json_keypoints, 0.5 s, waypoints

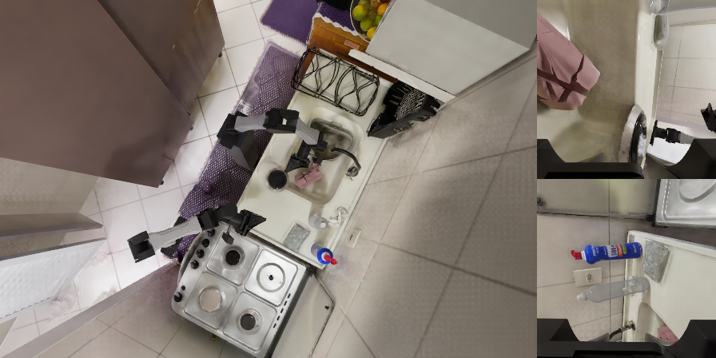R 340 -18 273, 91 8 -41, -41 -4 -91, 47. L 340 251 89, 8 -93 -37, 2 -36 93, 55. Camera 345 42 1466, -5 9 -99, 89 46 0
{"right": {"points": [231.3, -27.9, 322.3, 353.9, -16.4, 303.1, 326.5, -19.3, 242.5]}, "left": {"points": [330.5, 362.4, 132.4, 340.2, 237.4, 123.3, 338.8, 264.7, 53.8]}}

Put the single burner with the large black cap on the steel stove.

{"right": {"points": [231.3, -27.8, 322.2, 354.2, -16.4, 303.9, 326.1, -19.5, 241.5]}, "left": {"points": [327.4, 332.8, 131.8, 336.3, 207.9, 122.3, 334.8, 235.1, 53.3]}}
